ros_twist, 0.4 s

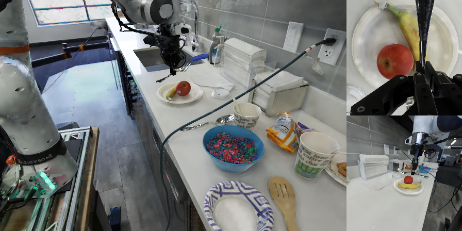R 482 339 121, 3 1 -100, -53 85 -1, 9. Camera 296 -535 472, 16 82 -55, 97 -22 -4

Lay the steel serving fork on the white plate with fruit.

twist: {linear: {x: -0.014, y: 0.097, z: -0.121}, angular: {x: -0.02, y: 0.00, z: 0.02}}
gripper: {position: 0.000}
